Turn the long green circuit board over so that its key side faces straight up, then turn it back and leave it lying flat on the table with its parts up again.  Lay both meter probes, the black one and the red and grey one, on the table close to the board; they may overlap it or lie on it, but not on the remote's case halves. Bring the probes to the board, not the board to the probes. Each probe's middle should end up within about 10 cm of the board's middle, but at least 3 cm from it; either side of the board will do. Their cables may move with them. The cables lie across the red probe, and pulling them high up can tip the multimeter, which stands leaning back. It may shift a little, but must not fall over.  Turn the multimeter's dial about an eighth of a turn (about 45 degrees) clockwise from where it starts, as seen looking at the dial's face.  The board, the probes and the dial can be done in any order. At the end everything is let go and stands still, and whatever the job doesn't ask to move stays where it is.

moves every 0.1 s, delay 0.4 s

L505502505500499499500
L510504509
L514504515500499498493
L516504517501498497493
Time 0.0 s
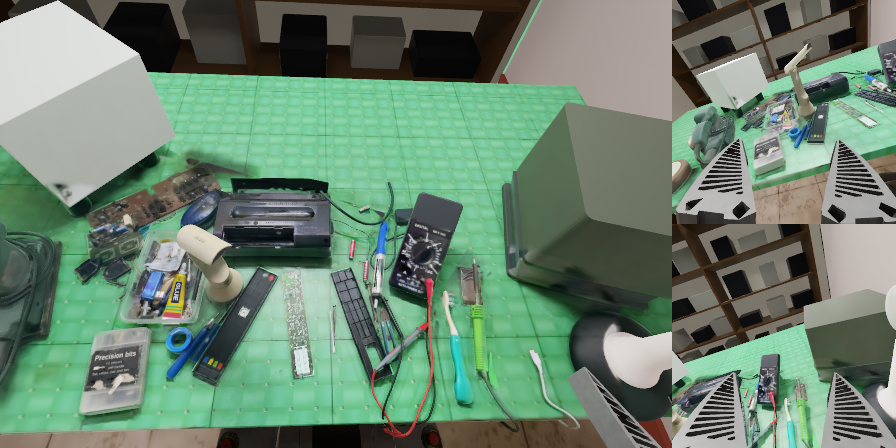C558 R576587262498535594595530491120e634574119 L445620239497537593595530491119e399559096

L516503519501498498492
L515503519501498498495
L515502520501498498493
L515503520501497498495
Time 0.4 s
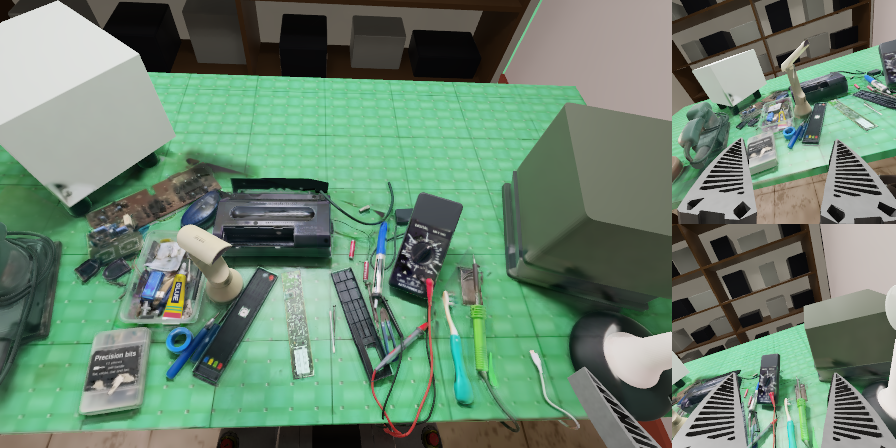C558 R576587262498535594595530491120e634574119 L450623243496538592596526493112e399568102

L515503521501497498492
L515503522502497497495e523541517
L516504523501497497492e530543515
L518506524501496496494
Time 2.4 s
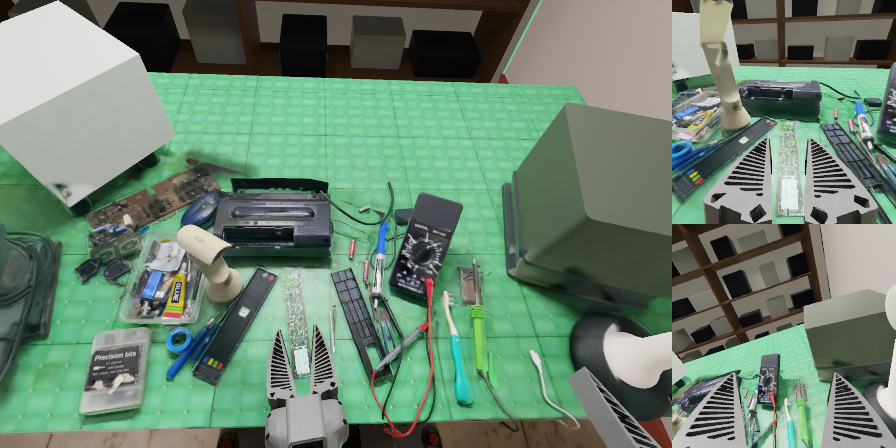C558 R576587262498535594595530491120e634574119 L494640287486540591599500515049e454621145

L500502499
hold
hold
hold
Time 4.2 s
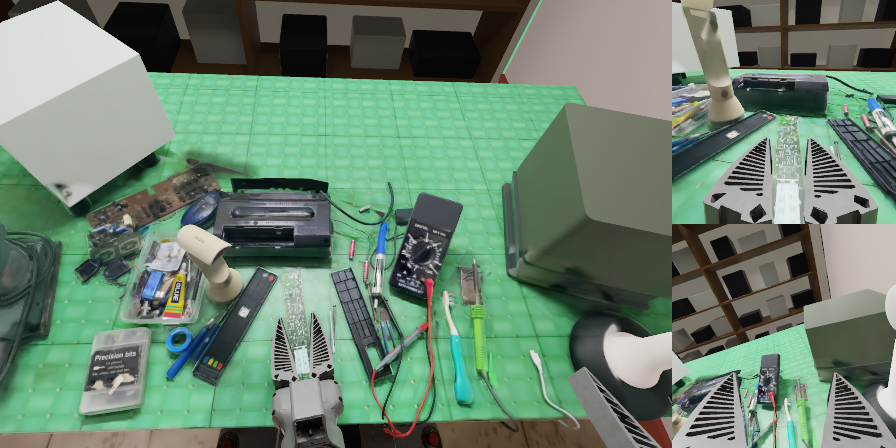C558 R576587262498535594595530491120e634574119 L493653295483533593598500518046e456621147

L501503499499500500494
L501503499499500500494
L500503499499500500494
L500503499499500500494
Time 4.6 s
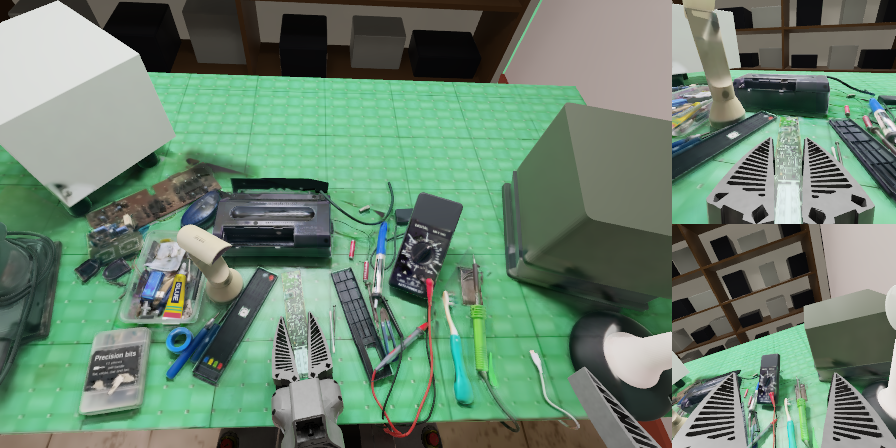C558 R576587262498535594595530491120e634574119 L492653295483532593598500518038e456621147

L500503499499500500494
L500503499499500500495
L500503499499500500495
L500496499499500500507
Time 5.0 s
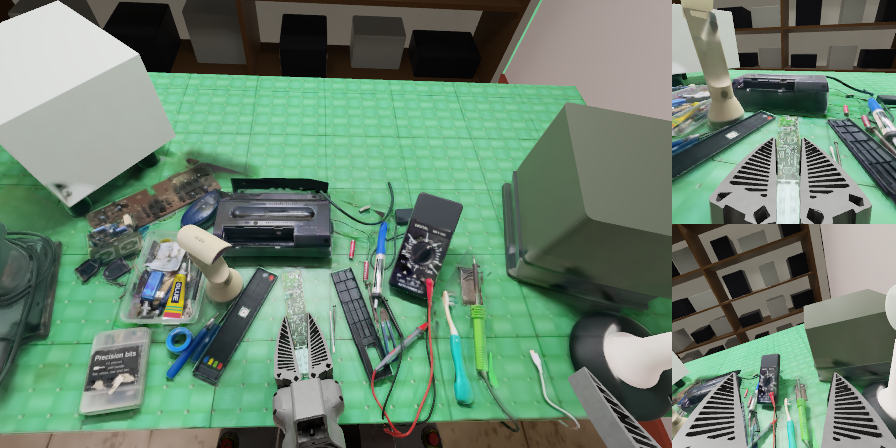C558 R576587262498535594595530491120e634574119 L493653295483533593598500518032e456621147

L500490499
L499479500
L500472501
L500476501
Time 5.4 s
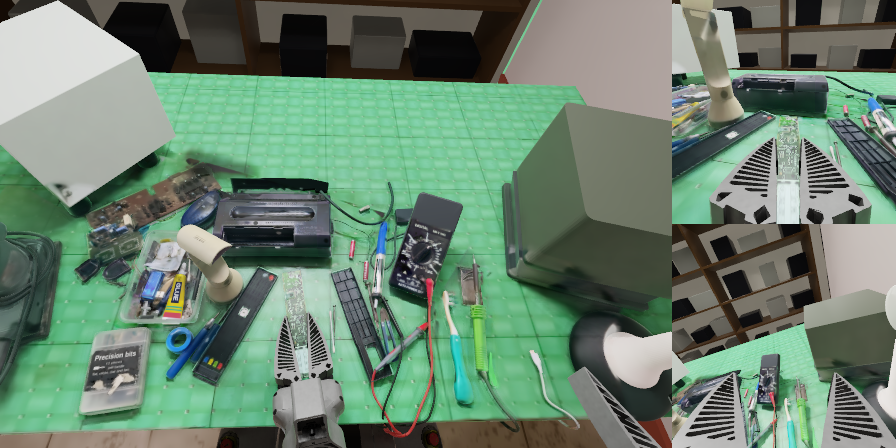C558 R576587262498535594595530491120e634574119 L493653295483533593598500518031e456621147

L501483501e507500498
L501490501e506500498
L500495500
L499497500
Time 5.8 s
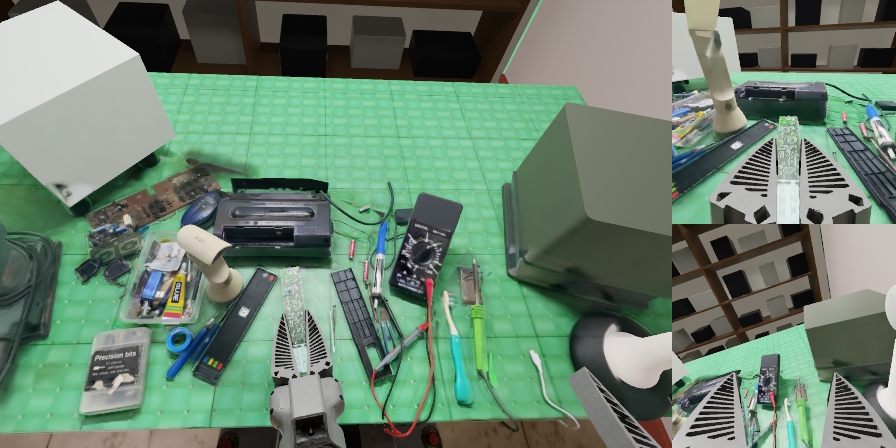C558 R576587262498535594595530491120e634574119 L492646294483534592598501518031e457621147

L499497501
L499497501
L499497501
L499498500
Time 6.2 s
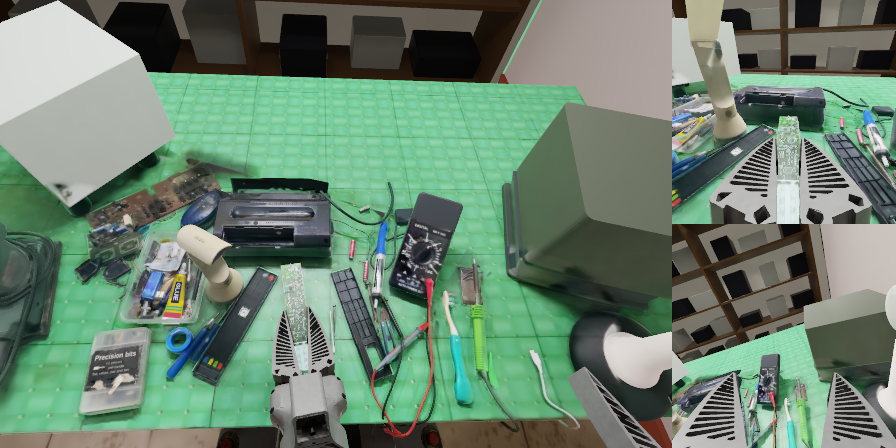C558 R576587262498535594595530491120e634574119 L493644294483534593598500518031e458621147

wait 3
L500494500500504504500
L501489500500508509500
L502484499500512515500
L504480499500515518500
L503479500500516518500
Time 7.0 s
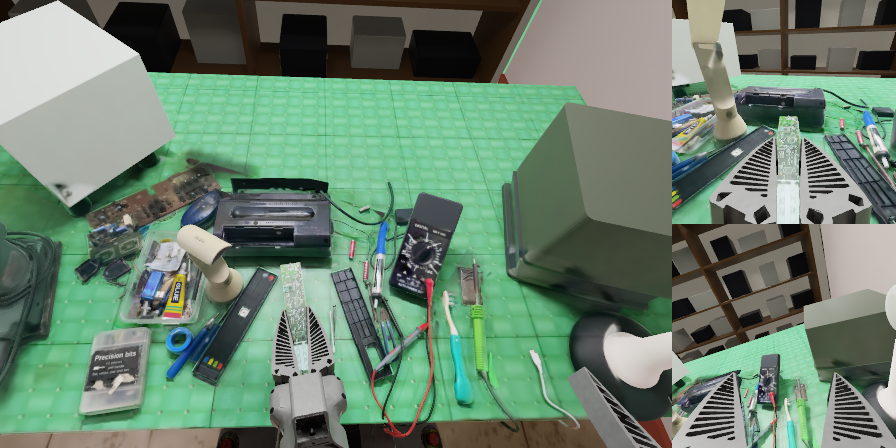C558 R576587262498535594595530491120e634574119 L493642294484534593599502516031e456621147

L502480500501515518500
L501481500503513517500
L501482500503513516500
L501483500503513516500
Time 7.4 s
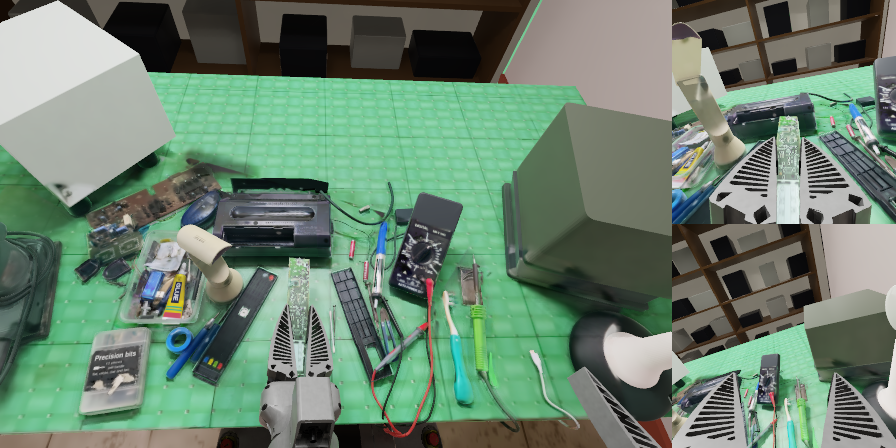C558 R576587262498535594595530491120e634574119 L495635294496532595597524496031e445620151

L501483500504512516500
L501484500505511515500
L500484501506511515500
L500484500506511515500
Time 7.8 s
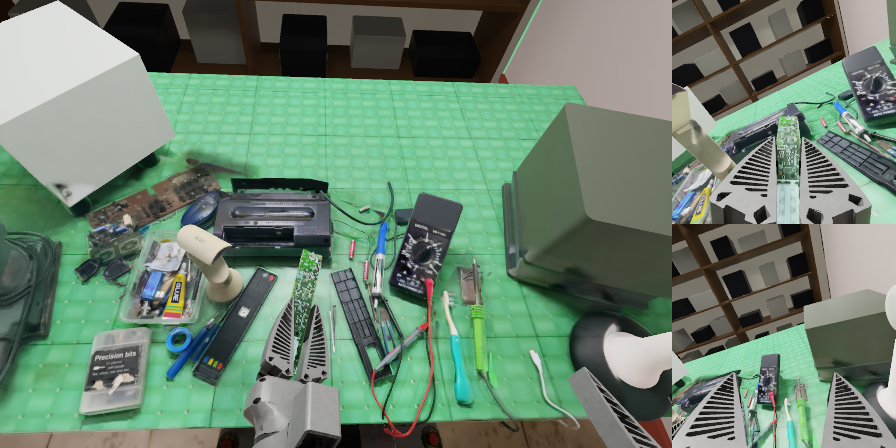C558 R576587262498535594595530491120e634574119 L496628293507530595587545479031e430615158

L500483500506511514500
L502482501508511514500
L502482501509510515500
L502482500510511515500
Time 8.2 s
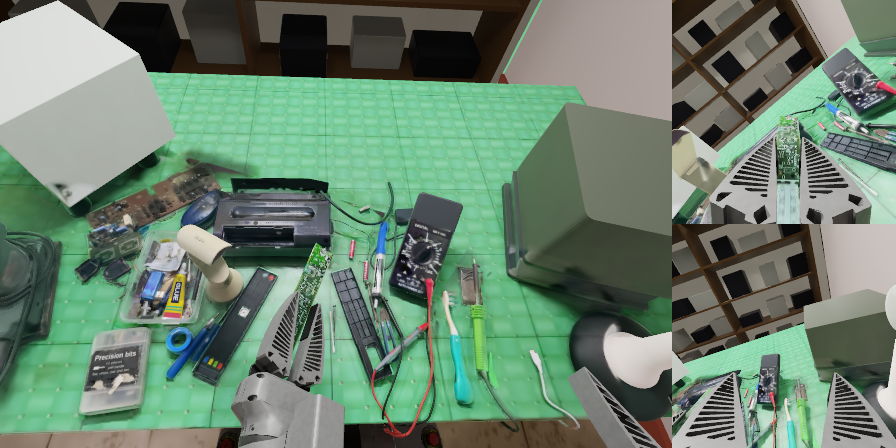C558 R576587262498535594595530491120e634574119 L497623292517526595571563470031e417606165

L502481500510511515500
L502481500512511518500
L502478500515511519500
L502475500518511521500
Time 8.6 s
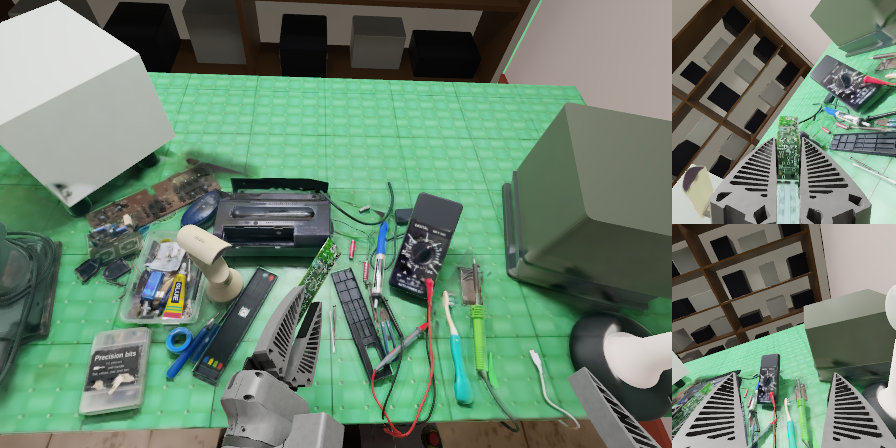C558 R576587262498535594595530491120e634574119 L498616292526520594552579469031e406595170

L502476500520511523500
L501475501522509523500
L501476501523507524500
L501479500523504523500
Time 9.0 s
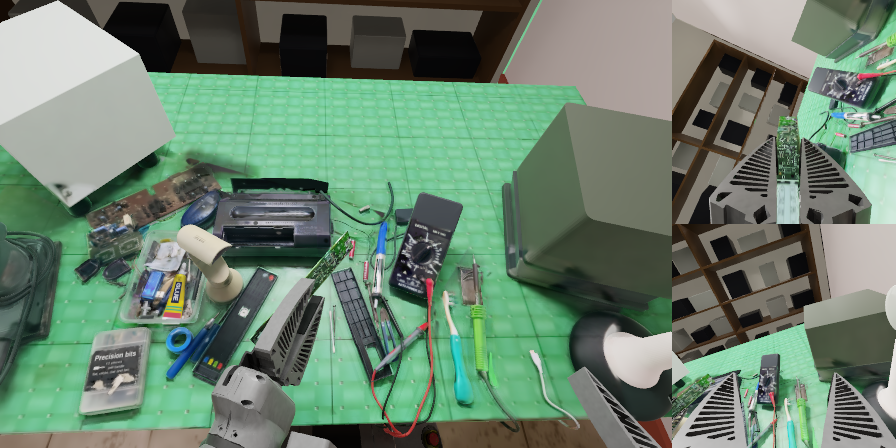C558 R576587262498535594595530491120e634574119 L500607291538509592524595481031e398583173

L501480501523502522500
L501484501522499521500
L500485502522497520500e506511502
L499486502520494519500
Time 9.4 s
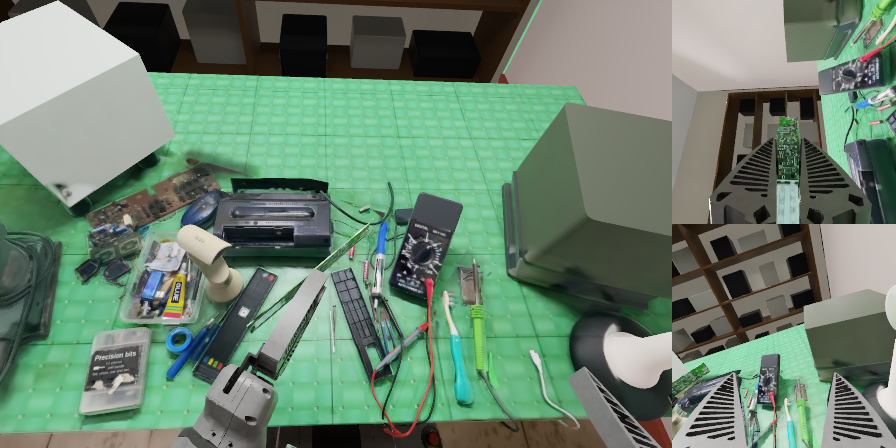C558 R576587262498535594595530491120e634574119 L502596290547493588489599513031e395576175

L499492501518492518500
L500492501516492517500
L499491502516491517500
L499491502516490518500
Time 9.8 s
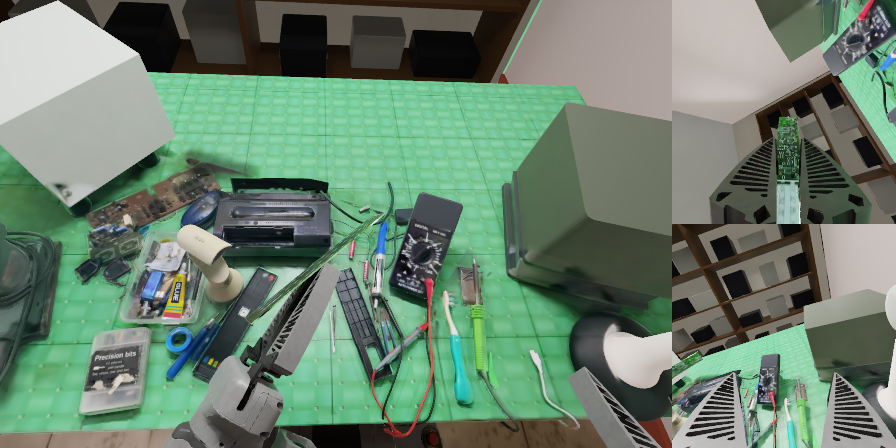C558 R576587262498535594595530491120e634574119 L503588290548480585459581542031e397579176

L499493502515489519500
L500495502515488520500
L500496503514487521500
L500498503512487522500
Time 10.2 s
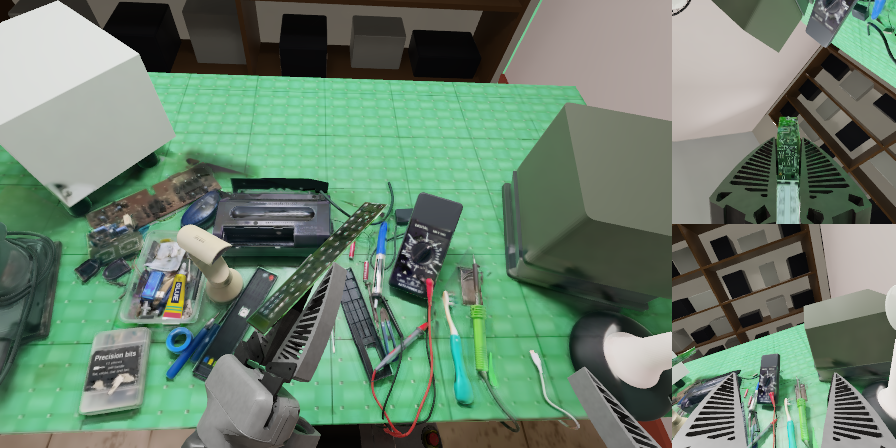C558 R576587262498535594595530491120e634574119 L503584289544472585434555552031e400583178

L500499502511486523500e501505496
L500500501508490517500e501505495
L501506500503494511500
L500504501501497505500
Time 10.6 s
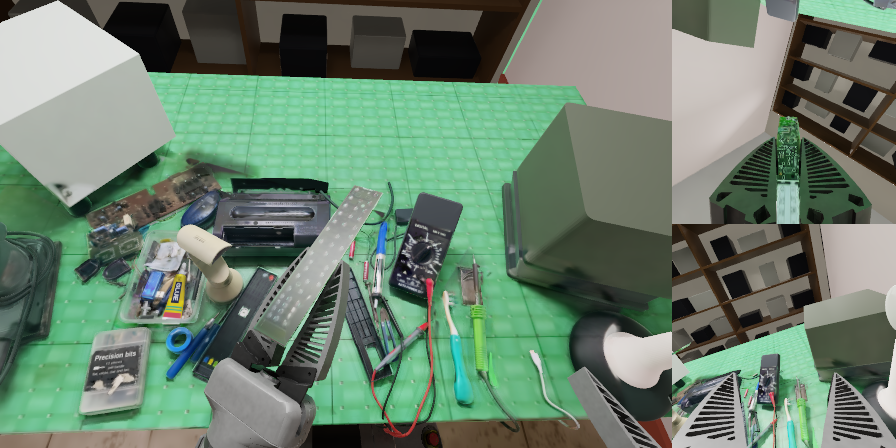C558 R576587262498535594595530491120e634574119 L503581289538466586413520546031e402586179

hold
hold
hold
hold
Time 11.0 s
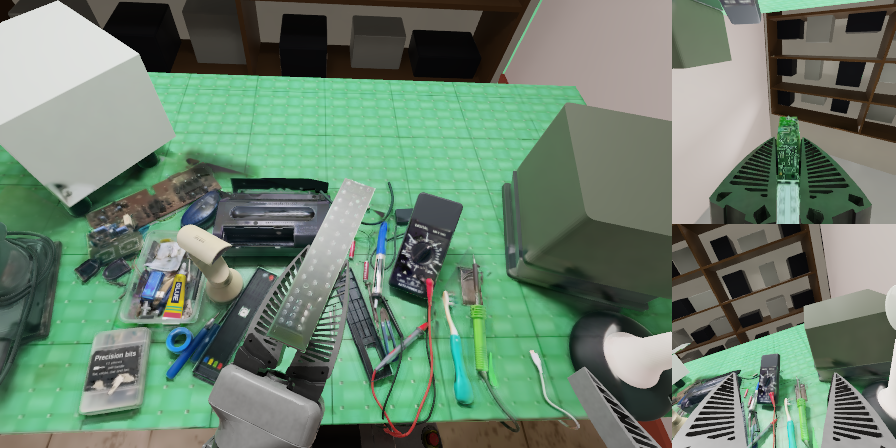C558 R576587262498535594595530491120e634574119 L504580289535466587407500537031e403587178

L499502501498503495500
L499503501495506490500
L498504500490510482500
L498506499486513476500
Re503492500 L497506500485513475500
Re504491501 L497506500486512476500
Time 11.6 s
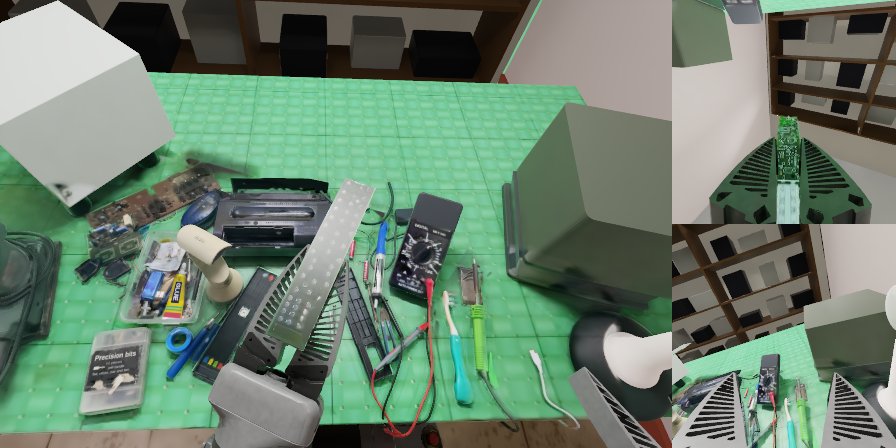C558 R576587262498535594595530491120e634574119 L503580290536466587409508541031e403587178

L498506499485511478500e495497493
L497506499484510480500e492494492
L499511497483509481500
L499513498483508481500
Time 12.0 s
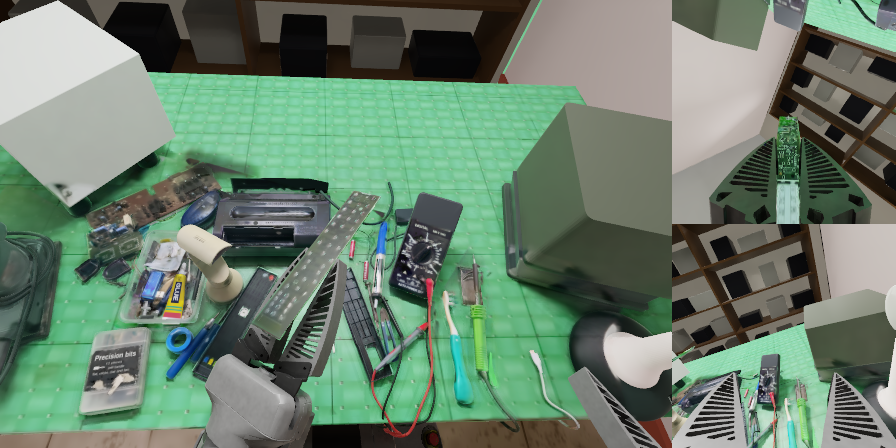C558 R576587261498535594595530491120e634573119 L503585290541471586428547550031e401586177

L499512499482507481500
L499513499481506481500
Re502494501 L500515499481505481500
Re502494501 L499517499480504481500
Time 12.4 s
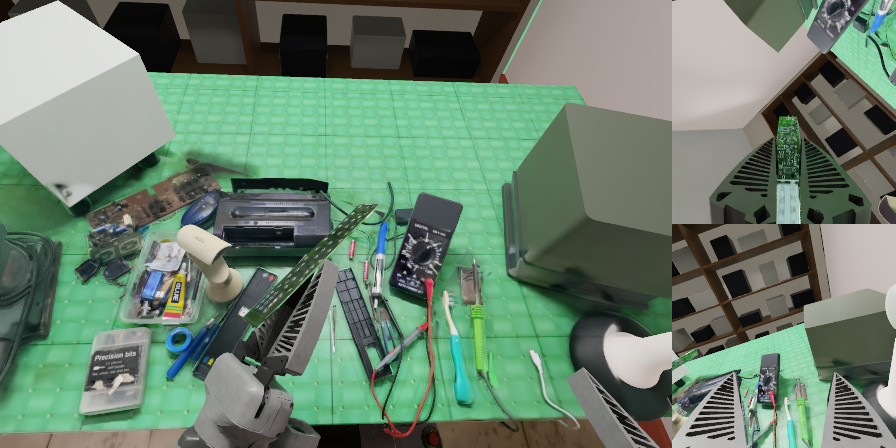C558 R576587262498535594595530491120e635572119 L502588291545479587453577543032e399583174

R499502499 L498519499478502480500
L498520498477500479500
R496506504498498499500 L499523498477498478500
R491512507495496498500 L499525499477496477500
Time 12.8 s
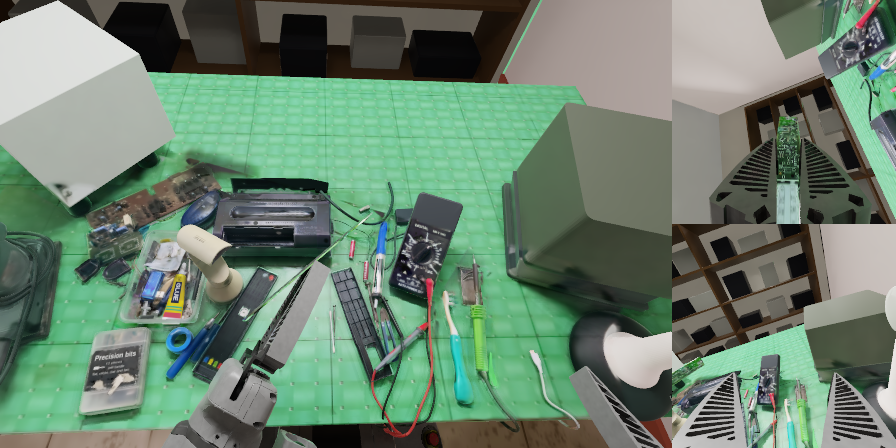C558 R576587262498535594595530491120e635571119 L500595292546491588481596520032e396579173

R486516511493495496491 L498526499477493476500e509523489
R484518513492494495490 L496527500478490476500e514531487
R482518514492493495490 L498532498479489477500
R483518514493493495495 L498528499482489478500
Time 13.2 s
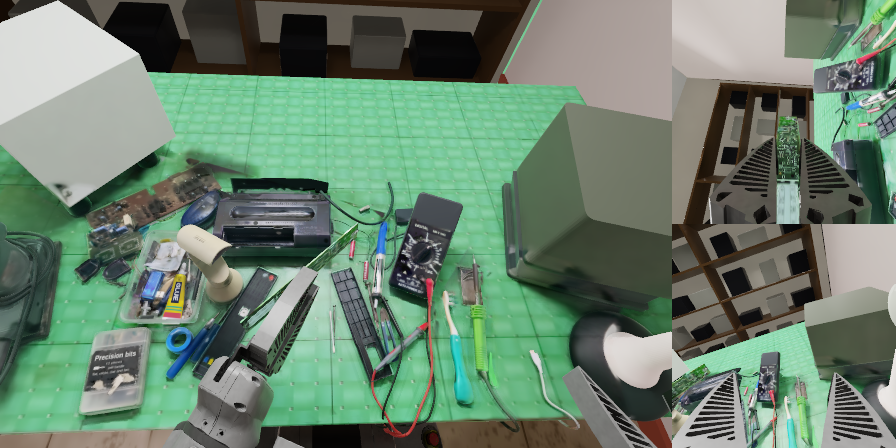C558 R575590263496538592595529493120e637569123 L499605292543506590513598487031e396580170

R483517514493493495492 L498524499485488479500
R483517513492493495495 L498525499486488481500
R486513511494494496495 L497525500488489482500
R489509509496495497500 L497523501490489482500
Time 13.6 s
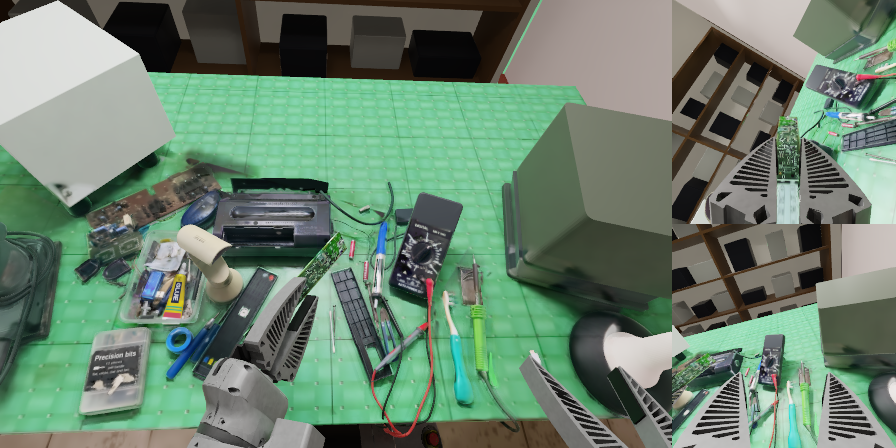C558 R569598268491549587597522498103e640564138 L497615293534519592548581466031e402591166

R492506505497497498500 L498524500490488482500
R494503504 L498524499491488482500
R495503503499498499500 L498523499492488482500
R497500505499498498500 L499523499493488482500
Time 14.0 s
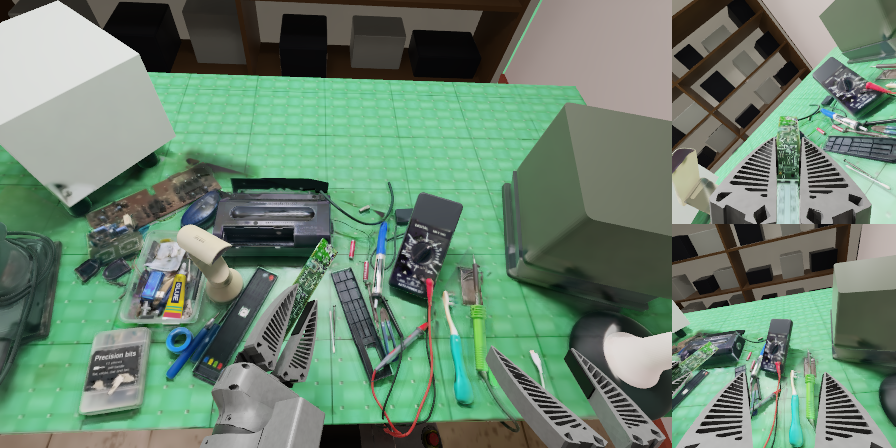C558 R563605272487557581599517503095e641560149 L496623294525526593572559465031e412604160

R497498506 L499523500494488481500
R497490510501499499500 L499524500494487480500
R495494507500499499495 L499525499495486479500
R496493508501498498495 L500525499496486478500
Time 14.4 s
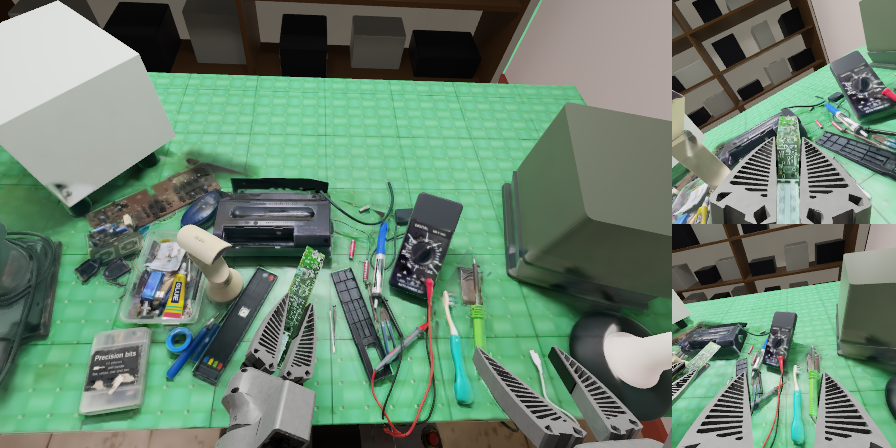C558 R561610271486562578599515505095e640560154 L494631294515530594590536474031e425613153

R495489509501498499500 L500529499497491485500
R495497505499498499500 L500531499498496493500
R497495508 L499528499499498497500
R497495508500499499500 L501523499
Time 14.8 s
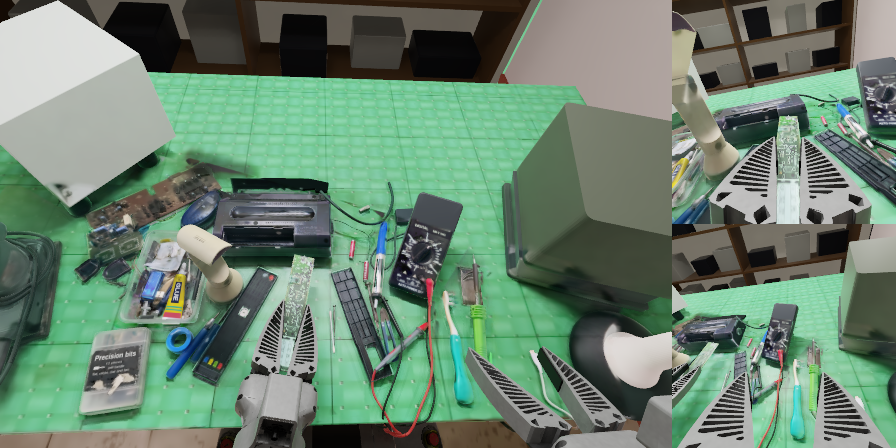C558 R560610274486562577599514507089e640563158 L492640295506532594599507491031e437619146

R497497506500498499500e498508513 L502516499
R496492508501498498500e495516513 L502510499
R497502505499499499494 L503505499500501500515
R495493509500499500494 L503502499500501500515
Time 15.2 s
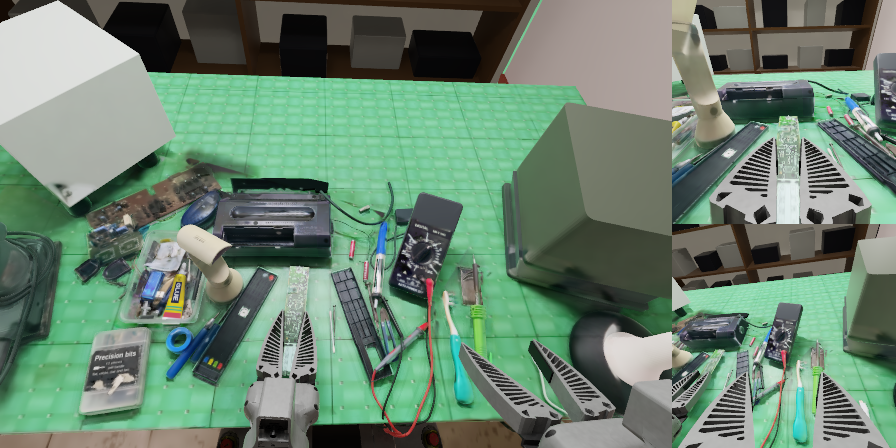C558 R559613274485566574599513508089e640564162 L492651295504533594600501496031e442620143

R497500505499499499500e496507512 L502502499500500500510
R496500505499498499500 L501502499
R497502505498498499500 L501493495
R496503505498499499500 L501484490
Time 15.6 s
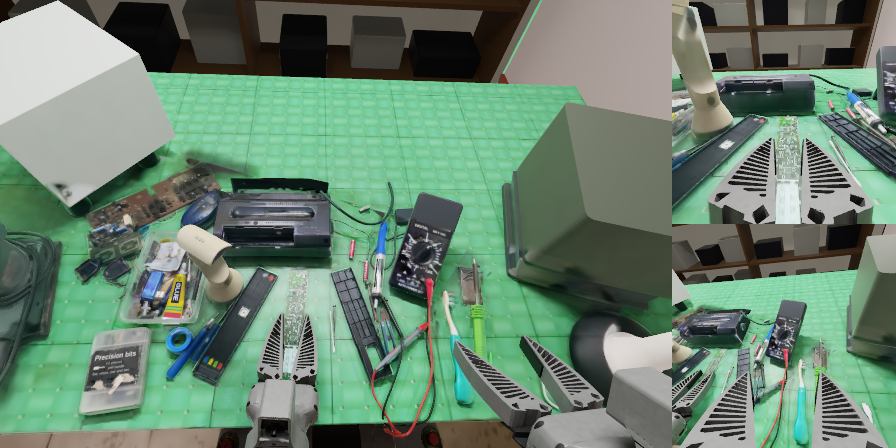C558 R557613276485567573599512510083e638568167 L492653295504533594600501495043e442620142

R496501507499499498496 L496473483
R498494510500499498500 L492469478
R498493511500499499500 L485475477498505500500
R498497509499499499500 L481484477497510501500
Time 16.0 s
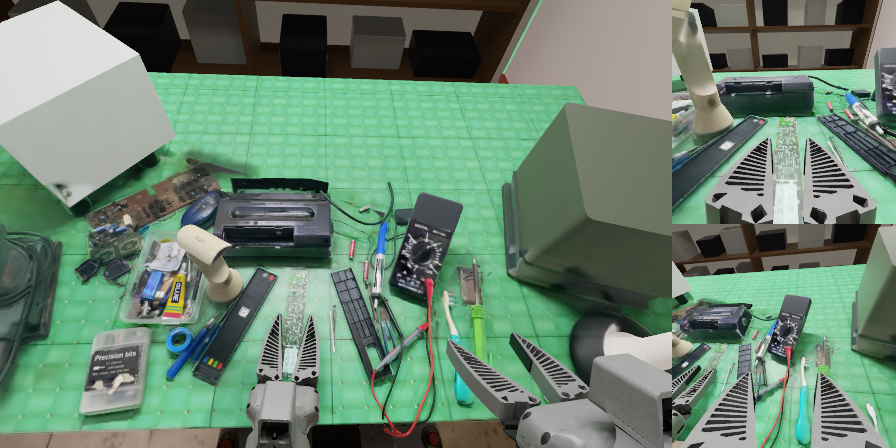C558 R555617276483570569599511513083e637569171 L492650293504533594600500495045e441620140

R495503507498498498495 L479489477497511502500
R494503508498497498495 L480492477497511501500
R493500512498497498495 L481494478497510501500
R492508509496497498500 L482495479497509501500
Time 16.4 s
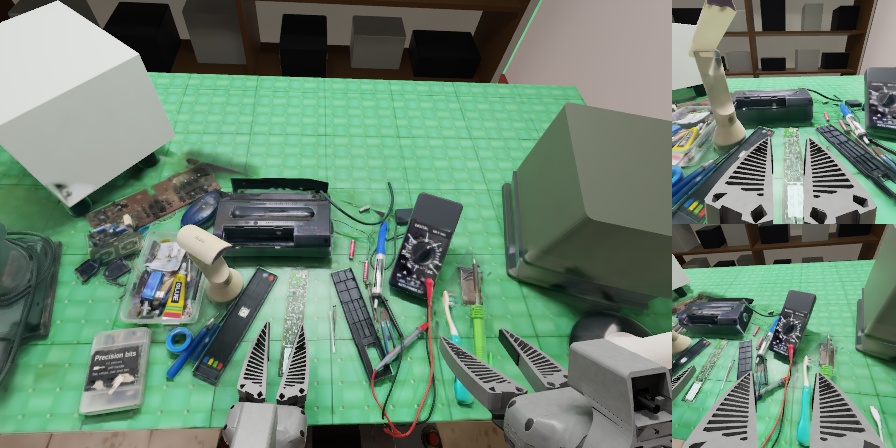C558 R553618279483572567598509515079e636567177 L486639285510534593599501489045e434617134

R490504514496496497494 L484495480497509501500
R488510513494495497495 L484495480497509501500
R485508517495494496492 L484496481497509501500
R483516514493494496494 L485496481497508501500
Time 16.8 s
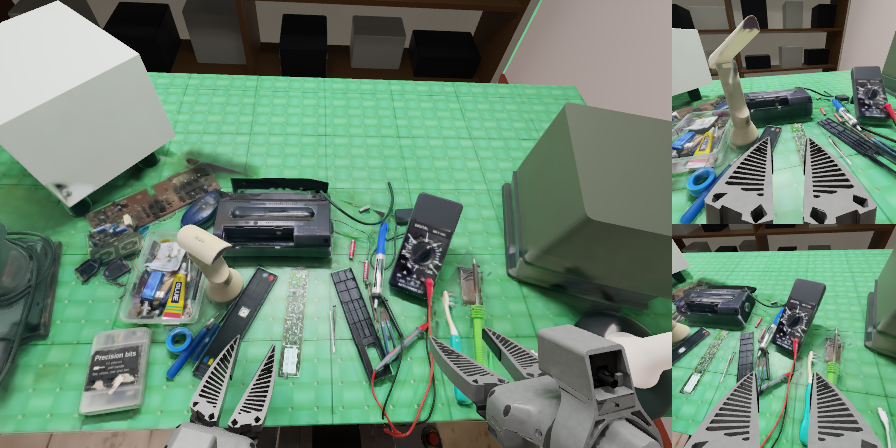C558 R550622281483576562598507519071e633566184 L477634278522537590597501475045e421609126

R482514515492494496492 L484496481497508501500
R483516514492494496494 L484495481497509501500
R483516513493494496492e477489531 L483495481497509501500
R483517510493494497495e477486528 L482495481497509500500
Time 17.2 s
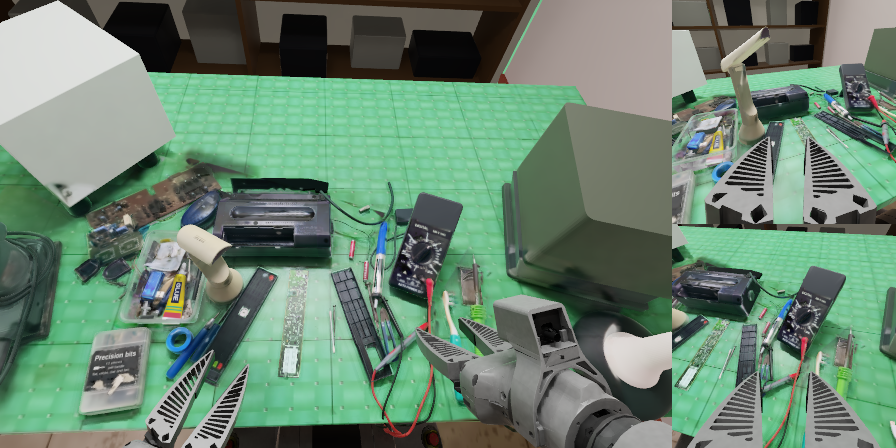C558 R545629286483583553597503526059e627565196 L469631271532540586593501464045e412600119

R487506513496495498495 L486496484498507500500
R489506509496496498500 L490498488499505500500
R494506503497498498500e490492511 L496499493
R497502501e497492505 L500501498
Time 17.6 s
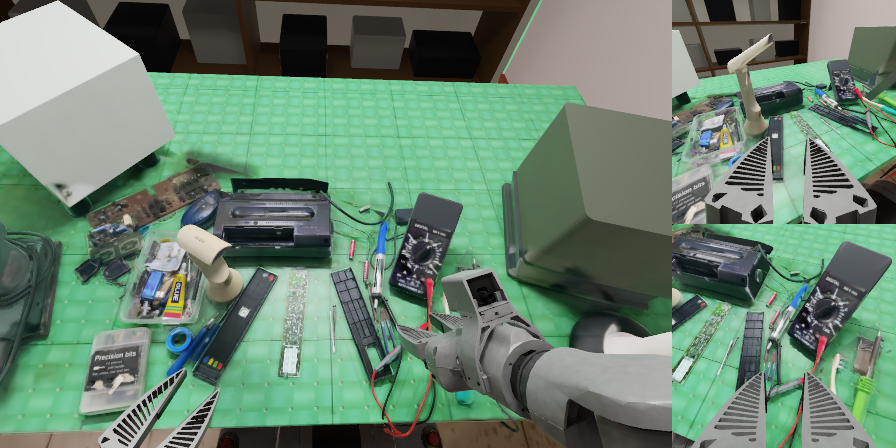C558 R539637290484590542594501534047e618564207 L461628263542544579588501453045e406592114

R499497502
hold
hold
R500502499
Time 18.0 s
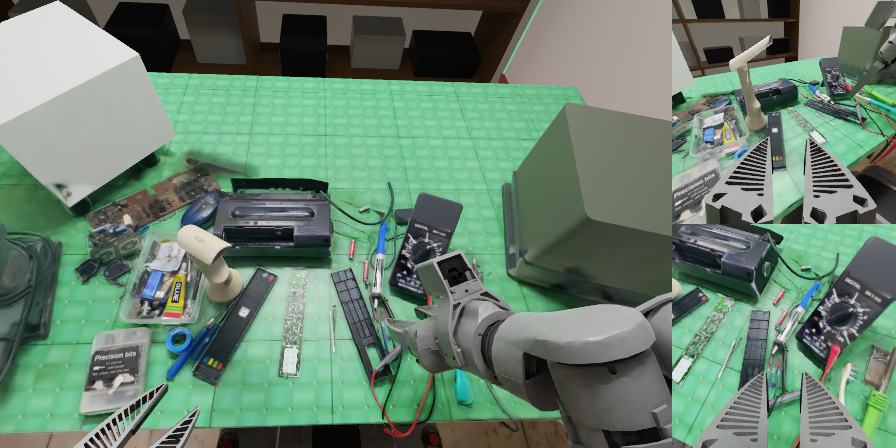C558 R537639292485591538593500537044e612561213 L458628260545545577586501449045e404588111

hold
hold
hold
hold
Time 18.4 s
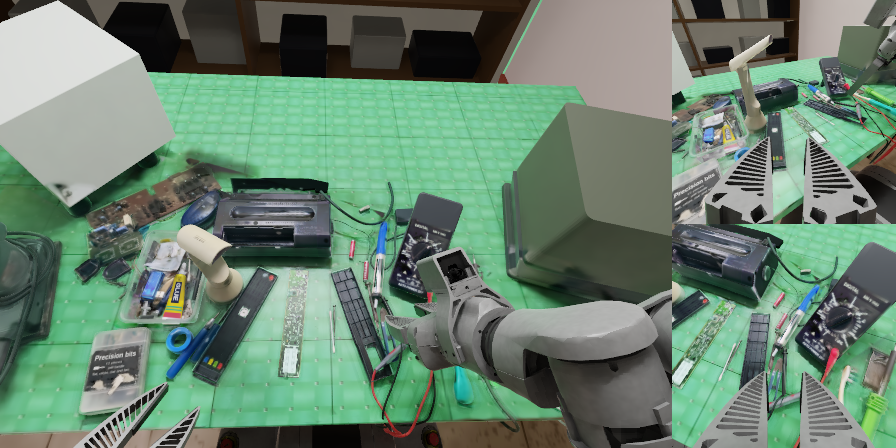C558 R536639293485591538593500537044e612560213 L459628260545544577586501449045e404588111

R500509500498500500495
R499517500496500499495
R499523500496500498490
R498526500496499498490e487498509
R498523501497499498490e490496508
R497510511501500499494
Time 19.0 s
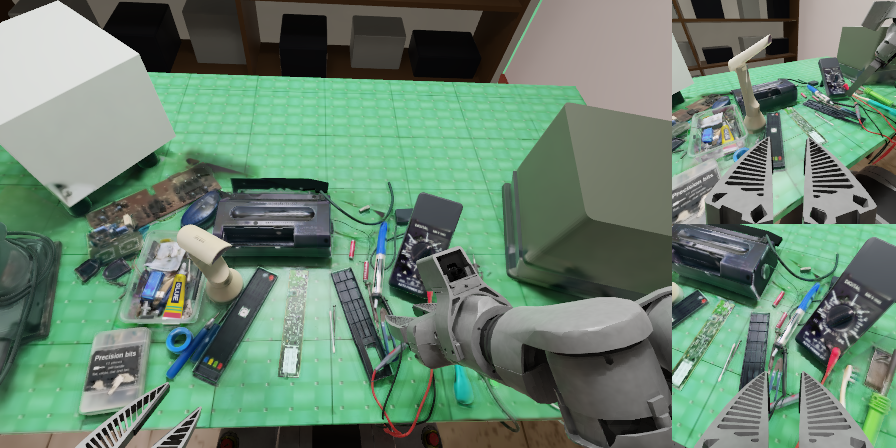C558 R537642293485592536593501536039e611560214 L459628260546544577586501449045e404588111

R497507508
R499509502
R500507500499500500495
R500503500499500500495e499497501
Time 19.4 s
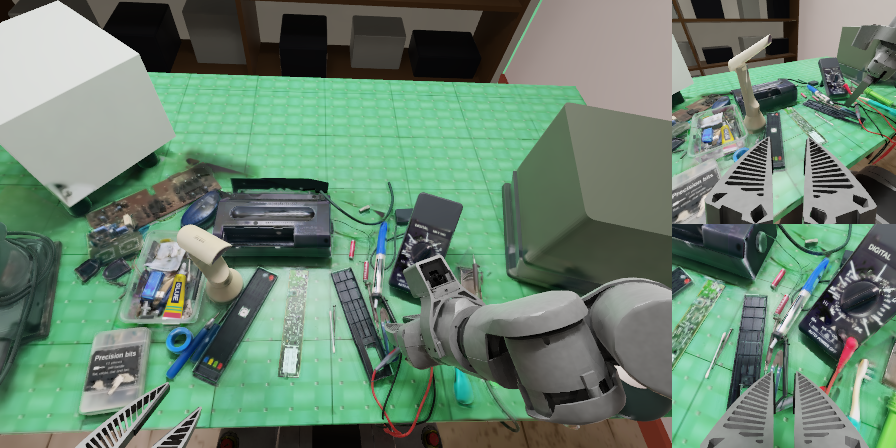C558 R536650294487594532593501536023e608561216 L459628260546544577586501449045e404588111

R500502499500499499491
R499498501501500500492
R499498501501500500494
R500499501500500500495
